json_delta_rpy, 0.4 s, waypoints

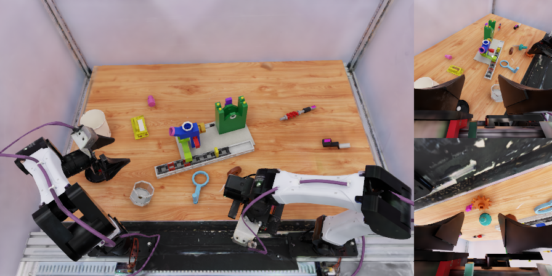R 110 -117 61, 0 0 -100, 38 93 0, 85. L 227 295 216, 62 -76 -21, -77 -63 0, 85. Camera -179 3 955, 51 4 -86, 1 -100 -4

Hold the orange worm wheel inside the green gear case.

{"right": {"position": {"x": 0.2, "y": -1.5, "z": -18.2}, "rotation": {"roll": 0.4, "pitch": 0.3, "yaw": 2.8}, "grip": 0.91}, "left": {"position": {"x": 0.1, "y": 0.2, "z": 0.1}, "grip": 1.00}}
